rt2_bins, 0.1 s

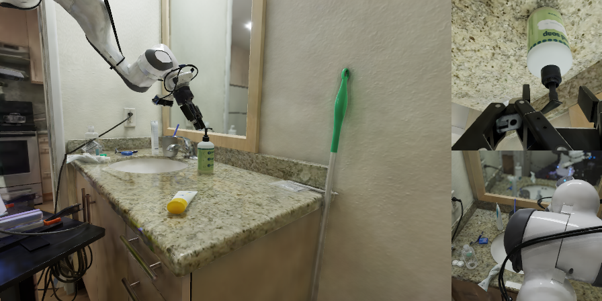R 525 -407 183, 10 -49 -86, 98 20 1, 57. Camera -269 -847 228, 91 38 -15, 39 -92 3

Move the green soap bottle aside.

0 128 126 124 128 128 128 92
